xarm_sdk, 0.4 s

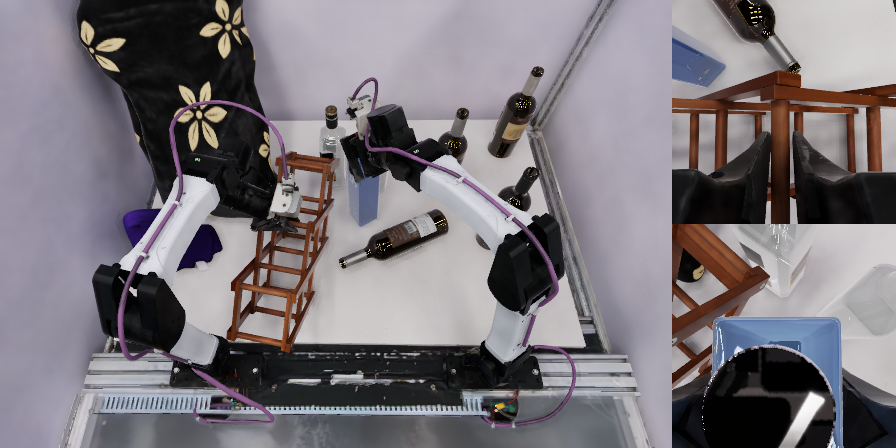R 425 -24 224, 67 40 -63, 51 -86 0, 59. L 261 123 224, -7 -81 -59, -97 20 -16, 12. Camera -160 12 968, 49 3 -87, 1 -100 -3
right.set_servo_cartesian([424.9, -24.1, 223.8, -179.9, -51.0, 30.9])
right.set_gripper_position(598)
left.set_servo_cartesian([261.3, 123.1, 224.1, -164.5, -52.4, -114.0])
left.set_gripper_position(125)

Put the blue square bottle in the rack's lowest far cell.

right.set_servo_cartesian([423.1, -24.3, 258.7, -179.6, -52.4, 31.0])
right.set_gripper_position(184)
left.set_servo_cartesian([262.0, 124.1, 222.1, -164.9, -52.0, -113.7])
left.set_gripper_position(0)
